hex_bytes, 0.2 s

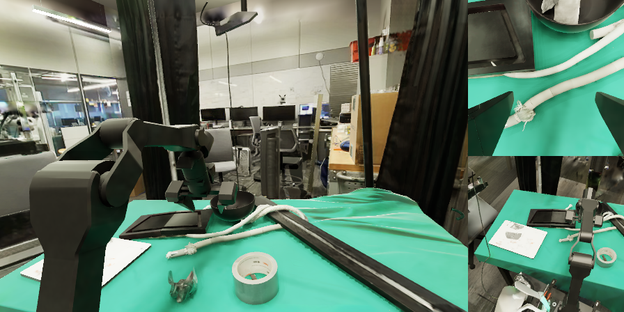R -92 273 553, 7 91 42, 98 1 -19, 79. Camera 397, -1 21 98, 100 5 0

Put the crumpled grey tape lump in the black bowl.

4D97C56D18136777D4110
